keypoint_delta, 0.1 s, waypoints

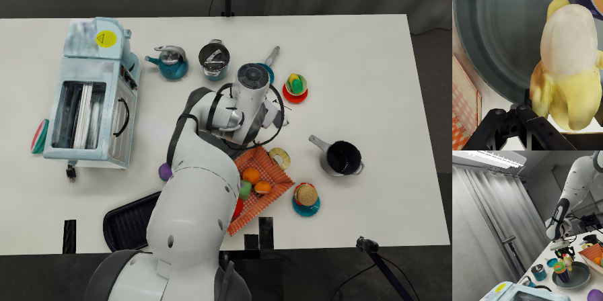R 57 847 272, -1 100 1, -22 -1 98, 63. Camera 920, 1 98 20, 100 -1 0

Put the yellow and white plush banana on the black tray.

R498496500495499536511500460
